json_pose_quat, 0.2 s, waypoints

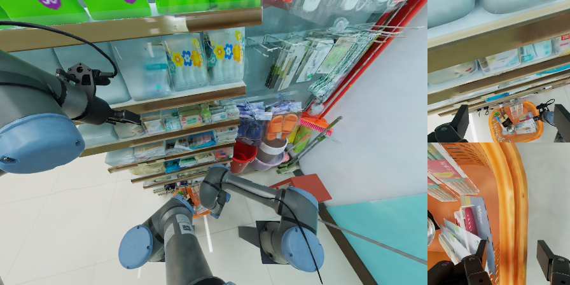R 306 51 225, -2 9 -100, 23 -97 -9, 55. L 369 332 1276, 48 0 -88, -3 -100 -2, 88. Camera 67 11 1597, 56 2 -83, 1 -100 -1
{"right": {"position": [0.306, 0.051, 0.225], "rotation": [0.047, -0.992, -0.118, 0.006], "gripper": 0.055}, "left": {"position": [0.369, 0.332, 1.276], "rotation": [0.005, -0.968, 0.016, -0.249], "gripper": 0.088}}

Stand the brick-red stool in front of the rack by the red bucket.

{"right": {"position": [0.308, 0.043, 0.261]}, "left": {"position": [0.366, 0.334, 1.269]}}
